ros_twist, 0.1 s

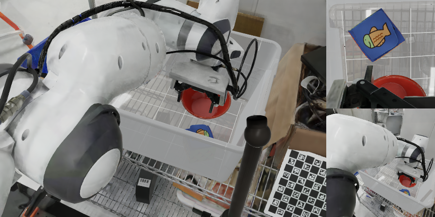R 704 -122 158, -19 2 -98, -7 100 4, 89. Camera 158 -296 907, 53 27 -80, 45 -89 0

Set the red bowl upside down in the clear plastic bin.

twist: {linear: {x: 0.021, y: 0.042, z: 0.012}, angular: {x: 0.12, y: -0.08, z: -1.10}}
gripper: {position: 0.089}
